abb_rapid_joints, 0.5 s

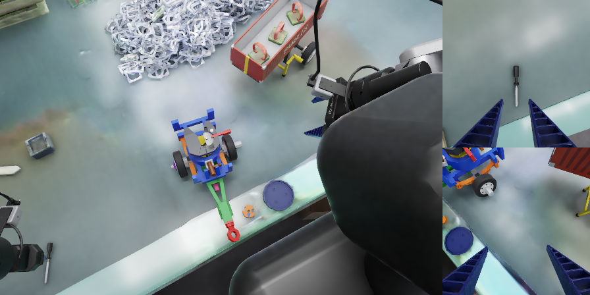R joints -58 -99 82 -136 -54 26 -63, 312 -224 154, 40 40 -82, 71 -71 0, 91. L joints -18 66 -5 -70 69 79 126, 338 522 73, 11 -5 -99, -45 -89 0, 40. Camera 92 151 918, 31 -17 -94, -48 -88 0
T_ROB_R: MoveAbsJ [-58.2,-99.3,81.8,-136.0,-53.8,26.2,-62.7], vmax, fine, tool0;
T_ROB_R: g_MoveTo 90.8;
T_ROB_L: MoveAbsJ [-17.8,65.6,-5.5,-70.3,68.6,79.4,126.0], vmax, fine, tool0;
T_ROB_L: g_MoveTo 40.1;

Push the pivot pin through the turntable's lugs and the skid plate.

T_ROB_R: g_MoveTo 90.9;
T_ROB_L: MoveAbsJ [-29.1,61.5,-12.7,-60.6,63.6,82.3,126.5], vmax, fine, tool0;
T_ROB_L: g_MoveTo 40.7;
